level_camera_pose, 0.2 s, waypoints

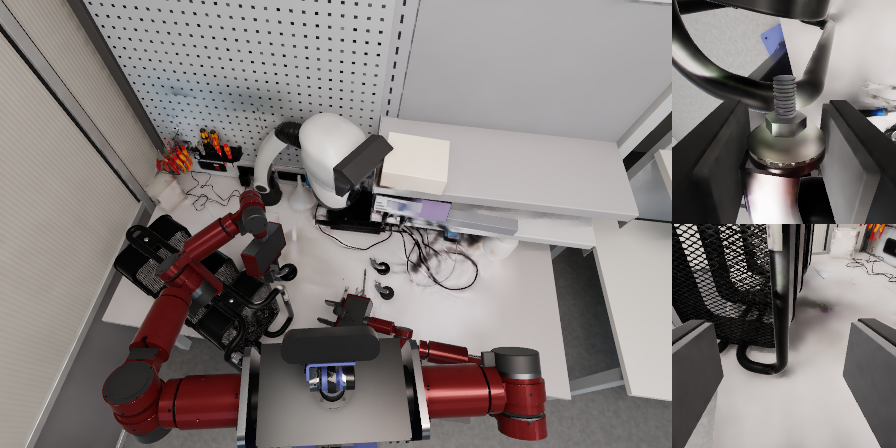R -32 1258 395, -88 34 33, 35 0 94, 55. L -193 1073 455, 10 93 -35, 40 28 87, 29. Camera 1496, 0 86 51, 100 0 0
R492815349412534533535500594055 L452768364510593465540528587029

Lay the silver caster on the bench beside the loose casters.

R492804349413536533535500594056 L452768364510593465540528587020
